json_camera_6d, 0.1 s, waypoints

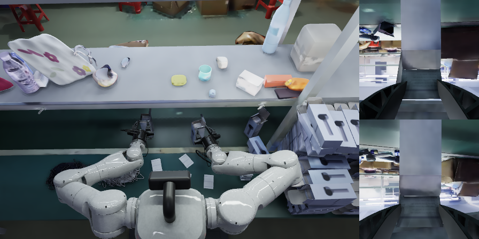R 129 51 1245, -27 -63 73, -96 24 -14, 51. L -217 15 1279, 3 -69 73, -100 -2 3, 51. Camera 1290, -2 -57 -82
{"right": {"position": [0.129, 0.051, 1.245], "rotation": [0.087, 0.742, 0.664, -0.960, 0.241, -0.144], "gripper": 0.051}, "left": {"position": [-0.217, 0.015, 1.279], "rotation": [0.007, 0.728, 0.685, -1.000, -0.015, 0.026], "gripper": 0.051}}

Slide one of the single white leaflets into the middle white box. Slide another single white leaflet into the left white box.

{"right": {"position": [0.128, 0.055, 1.253], "rotation": [0.085, 0.749, 0.657, -0.959, 0.241, -0.151], "gripper": 0.011}, "left": {"position": [-0.217, 0.017, 1.285], "rotation": [0.010, 0.732, 0.682, -1.000, -0.012, 0.028], "gripper": 0.010}}
